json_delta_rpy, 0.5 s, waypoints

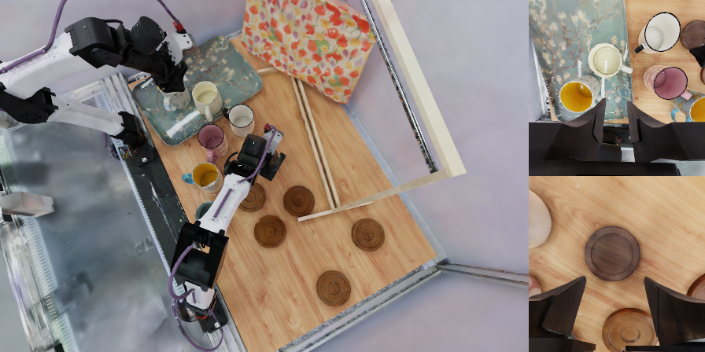R 370 14 41, 51 31 -81, 50 -87 -2, 89. L 243 286 243, 58 1 -81, 1 -100 -1, 35. Camera 253 -221 931, 11 20 -97, 89 -46 0

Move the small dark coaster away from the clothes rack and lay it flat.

{"right": {"position": {"x": -3.7, "y": 0.4, "z": -20.7}, "rotation": {"roll": -1.1, "pitch": 1.0, "yaw": 0.4}, "grip": 1.00}, "left": {"position": {"x": -0.2, "y": 0.0, "z": -0.3}, "grip": 0.38}}
